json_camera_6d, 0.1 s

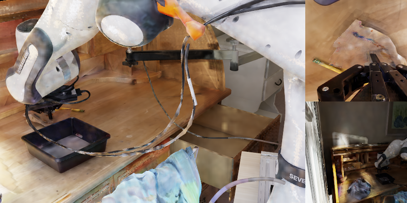R -317 42 1171, -6 66 75, -92 25 -29, 0. Camera 715, 0 -91 -40
{"arm": {"position": [-0.317, 0.042, 1.171], "rotation": [0.384, 0.709, -0.592, -0.922, 0.254, -0.294], "gripper": 0.000}}

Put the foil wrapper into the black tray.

{"arm": {"position": [-0.309, 0.046, 1.164], "rotation": [0.320, 0.667, -0.673, -0.946, 0.186, -0.265], "gripper": 0.000}}
